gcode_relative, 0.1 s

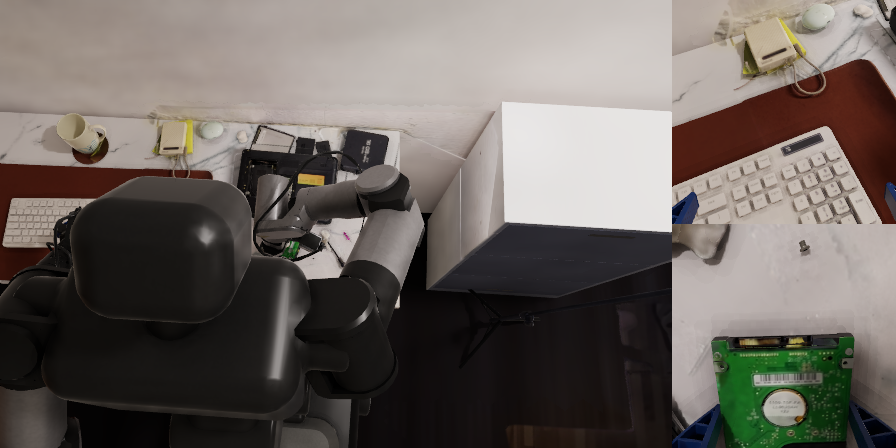R 259 -47 18, 0 0 -100, -95 31 0, 69. L 243 325 168, 79 -20 -58, -28 -96 -5, 102. Camera -47 -203 1247, 28 2 -96, 6 -100 0

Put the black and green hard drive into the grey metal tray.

T1 G91 G1 X0.0 Y0.3 Z5.4 A0.0 B0.0 C0.0 S57.4
